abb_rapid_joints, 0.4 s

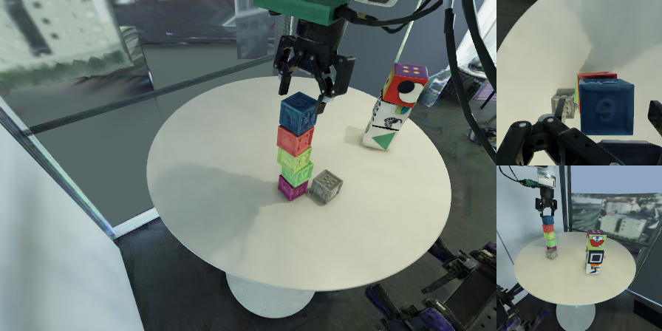R joints 5 11 4 -108 13 118 91, 587 139 265, -4 21 -98, 99 11 -2, 88. Camera 294 433 518, 59 -35 -72, -53 -85 -2
MoveAbsJ [5.2,10.6,4.3,-108.1,13.2,117.6,91.0], vmax, fine, tool0;
g_MoveTo 88.0;

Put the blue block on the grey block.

MoveAbsJ [5.2,10.9,4.5,-110.2,13.5,120.7,88.9], vmax, fine, tool0;
g_MoveTo 47.6;
